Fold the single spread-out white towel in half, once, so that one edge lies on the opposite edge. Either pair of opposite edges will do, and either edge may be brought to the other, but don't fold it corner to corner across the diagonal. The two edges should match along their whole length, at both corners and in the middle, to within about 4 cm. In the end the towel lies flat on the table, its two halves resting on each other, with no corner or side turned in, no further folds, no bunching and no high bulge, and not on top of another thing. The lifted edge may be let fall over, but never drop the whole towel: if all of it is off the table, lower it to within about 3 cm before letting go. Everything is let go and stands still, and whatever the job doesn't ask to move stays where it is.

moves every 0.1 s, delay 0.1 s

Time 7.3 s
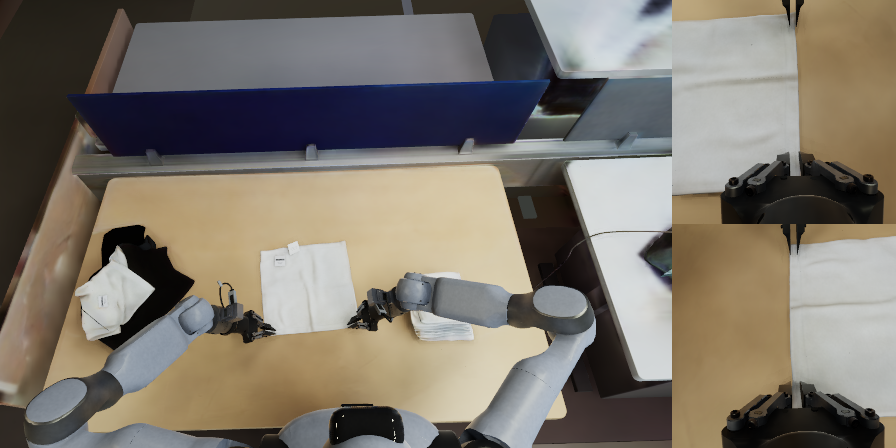C560 R504816341443582494490500599009e616706312 L449816336557582508513500401010e370705263

R500500500500500500492 L500500499500500500492
R500500500500500500492 L499500500500500500492
R500500500500500500492 L499500500500500500492
hold
R500492501 L500492501
R500485502 L500485502
R499467509 L499468509502500500492
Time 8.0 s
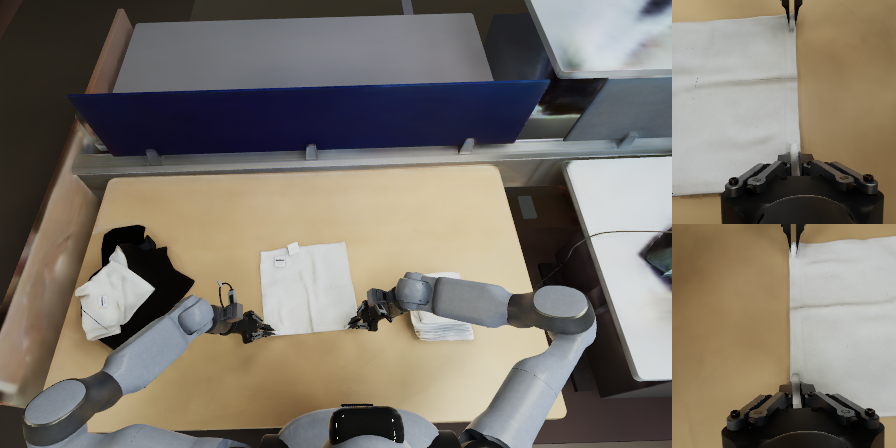C560 R504815341443582494490500599009e616705312 L449814335557582507512500401009e370704263

R498453514502500501492 L498454514
R495443530504500501492 L497445529503499500492
R494442538504500501492 L496442540504500500492
R492447553505501501492 L493448552505500501492
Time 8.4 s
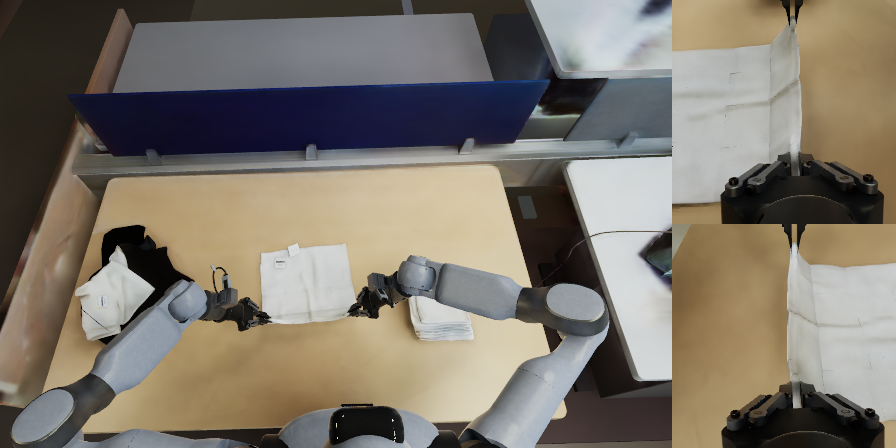C560 R504797347443582495489499599009e616697311 L449796342557582508513501401009e369702261

R491455559505501501492 L492455560506500501492
R490468567505501501492 L491470566506500501492
R490478571506501502492 L490480570505499501492
R490494573506501501492 L490496570505499500492
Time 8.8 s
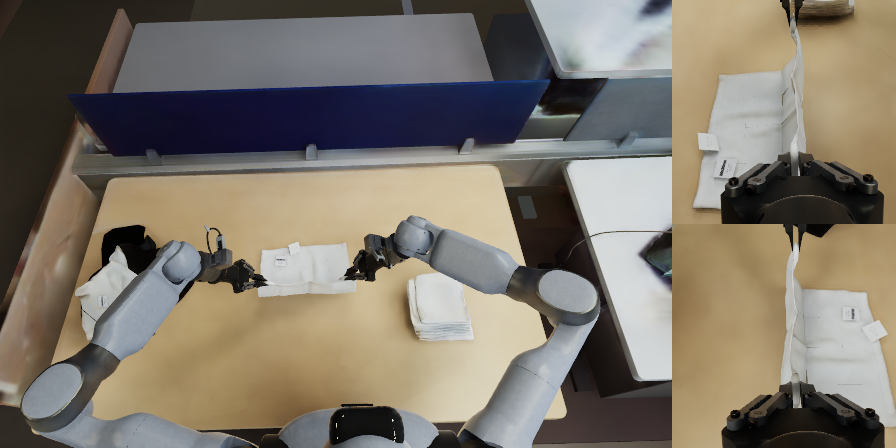C560 R501782371442582500489492599009e608692316 L447781366556582514512509401009e374699274

R491507572506501501492 L490508570506499500492
R492524566506501501492 L488526565505499501492
R494535562505501501492 L489535561505499501492
R495547550505501501492 L490548549505498501492
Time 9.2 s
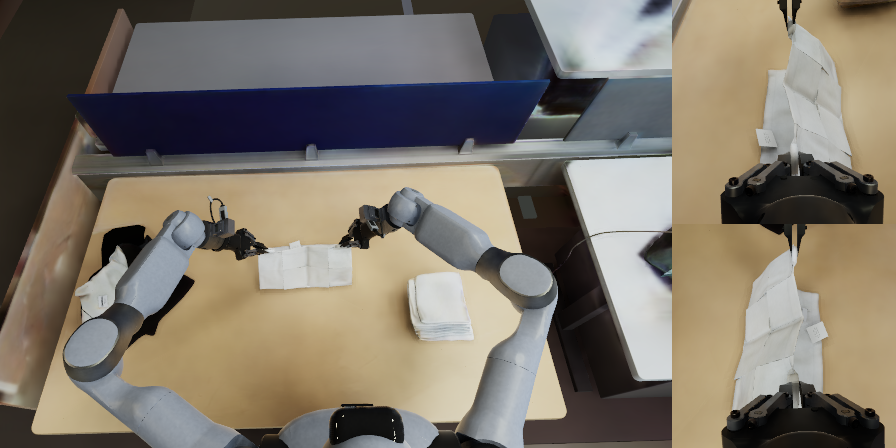C560 R498787398441580507489483598009e594697325 L445786393556581520511517402009e384700293

R497555542506502501492 L492555541506498501492
R500553525505502500492 L494552525505499501492
R501546514504501500492 L496546514504499501492
R500530506 L498531506
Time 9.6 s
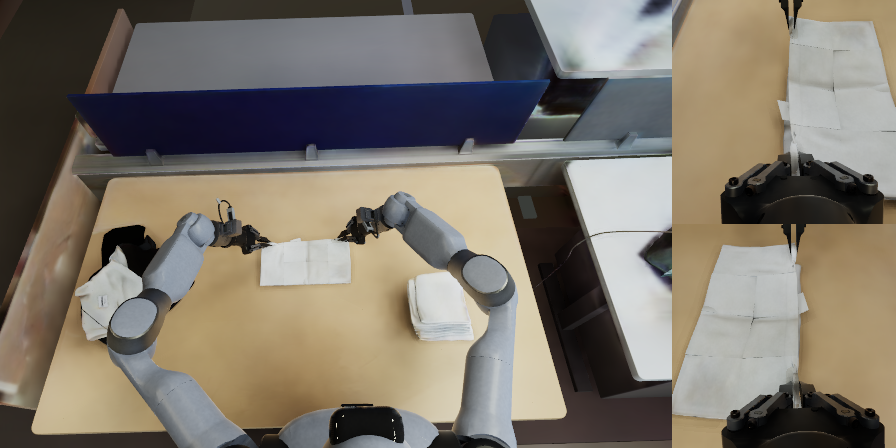C560 R497806413441579514490475596009e582711330 L443806407555579527512525404009e393710304

R500521502 L500521502501500500492
R500508501 L500508502
R500503500 L500503501e502497502
Le501495502
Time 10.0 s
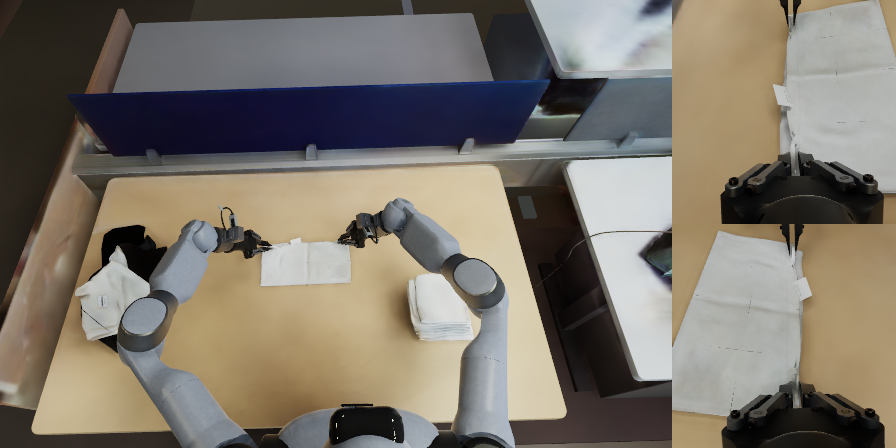C560 R497813414440579515490474596009e579716330 L442813407555579528512526404009e395714306

hold
hold
hold
hold
R500501500501500500520 L500499501501500500520
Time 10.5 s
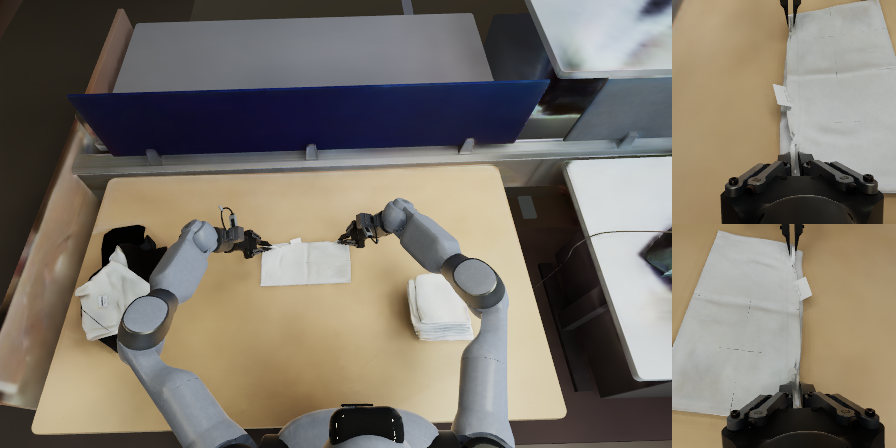C560 R497813414440579515490474596009e579716330 L442813408555579528512526404009e395713306

R500501500501500500520 L500499501500500500520
R500500499500500500516 L500500499500500500517
R500498501500500500505 L500500500500500500505
hold
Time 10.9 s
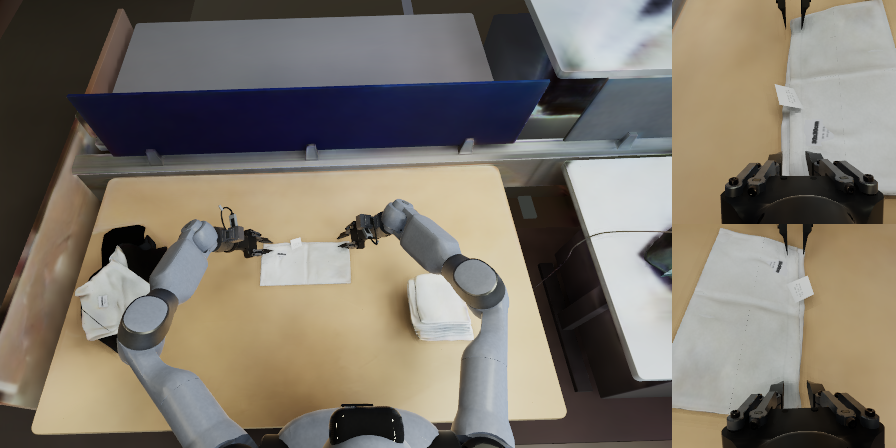C560 R497814414441579515490474596026e579716330 L442813408555579529512527404027e395713306

hold
hold
R500490500 L500491499
R500481499 L500482498
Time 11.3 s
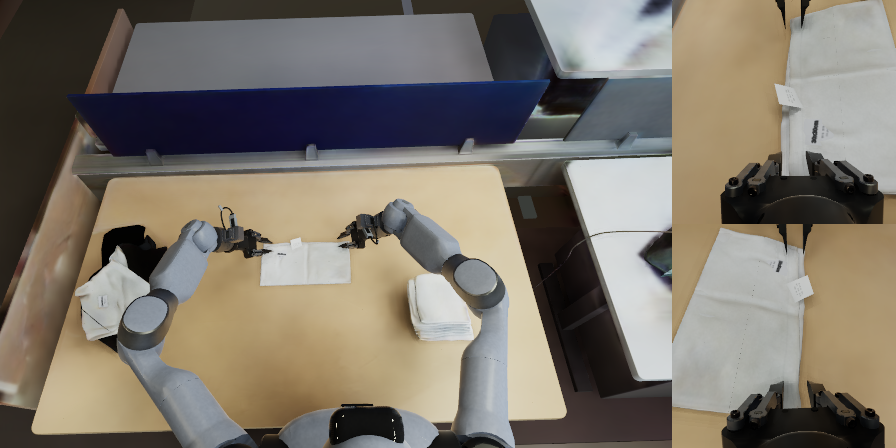C560 R497813413441579515490474596027e580715330 L442812408555579529512526404027e394712306

R506463494 L494463492
R511449487 L490450485
R517446481 L484447477
R520451473 L483453470
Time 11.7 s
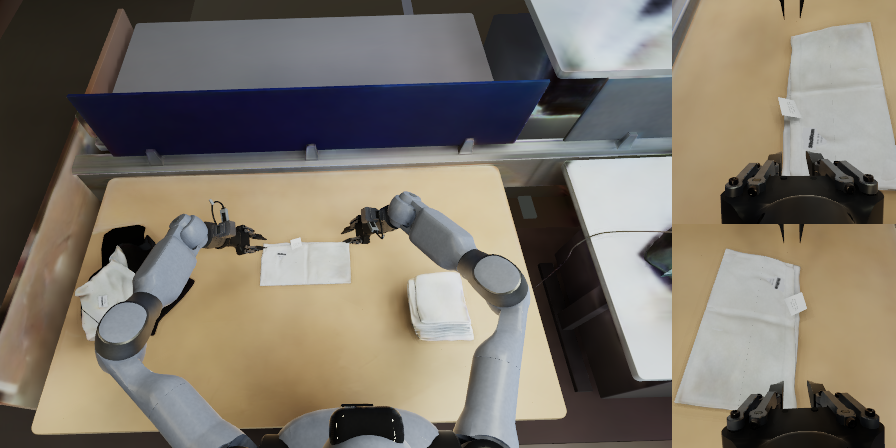C560 R501798411441579516491474596027e589706327 L439797403554579529513526404027e388705299

R516468476 L485469474
R510480483 L491480482
R503492490 L498492490
R502497497 L499497497
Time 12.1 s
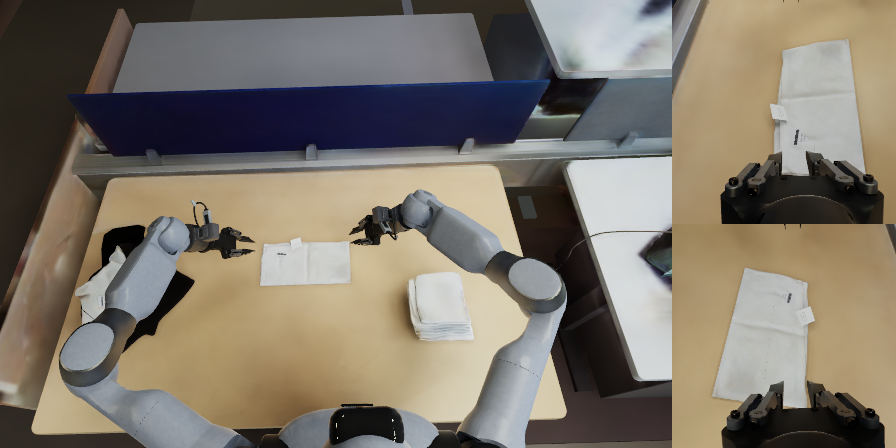C560 R507786403441579515490474596027e600697322 L433786395555579529512527404027e381699289

hold
hold
hold
hold
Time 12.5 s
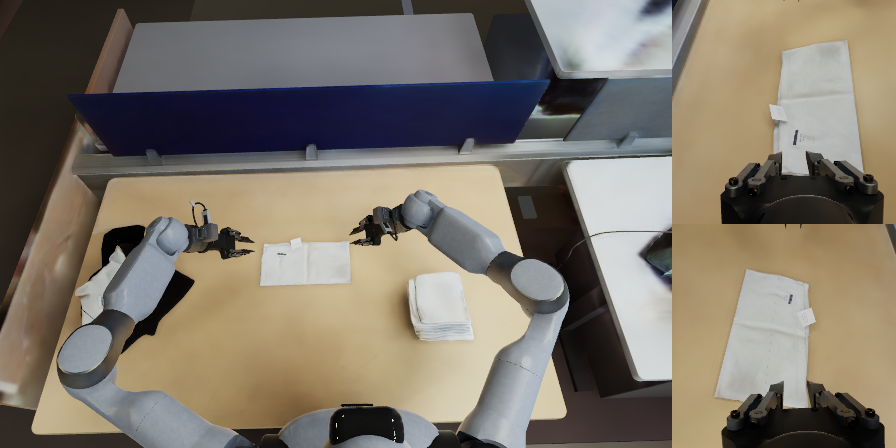C560 R507786402440579515490474596027e601696322 L433785394555579529512527404027e380699288

hold
hold
hold
hold
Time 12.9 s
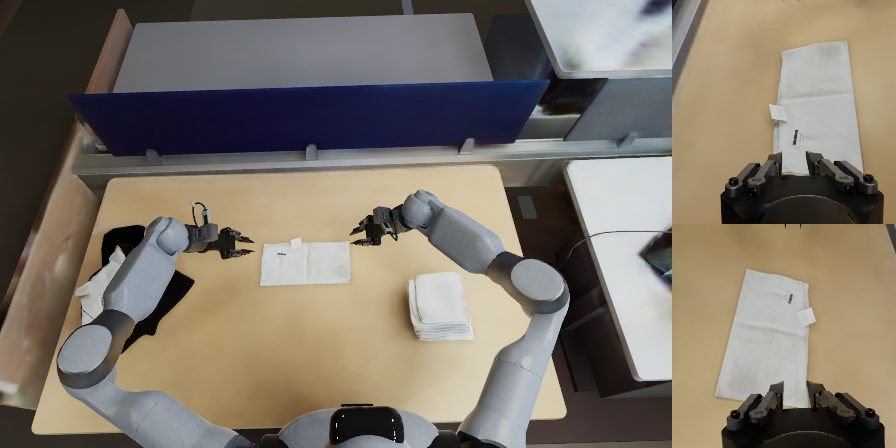C560 R507786402440579515490474596027e601696322 L433785394555579529512526404027e380699288

hold
hold
hold
hold
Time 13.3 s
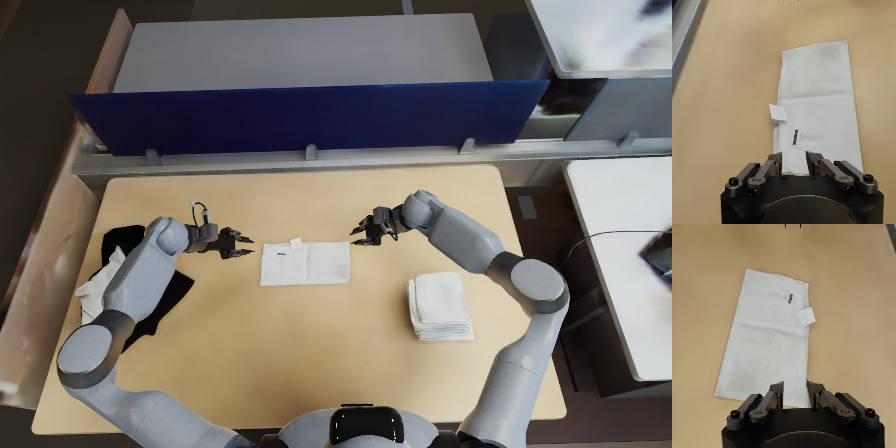C560 R507786402440579515490474596027e601696322 L433785394555579529512526404027e380699288

hold
hold
hold
hold
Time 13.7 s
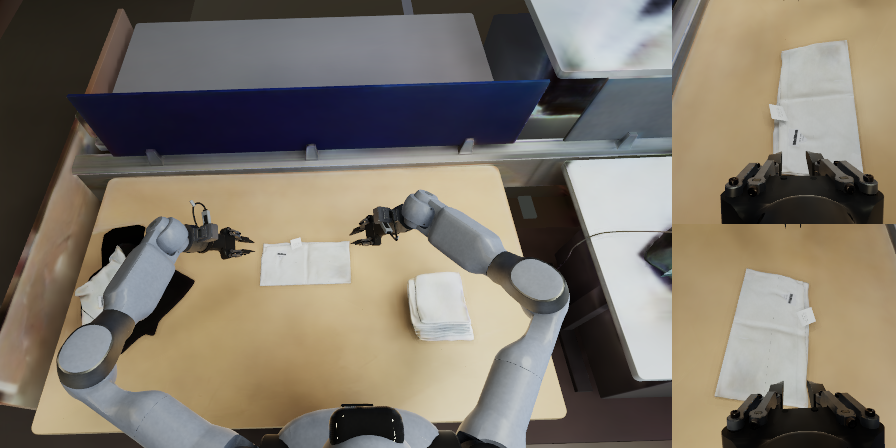C560 R507786402441579515490474596027e601696322 L433785394555579529512526404027e380699288

done
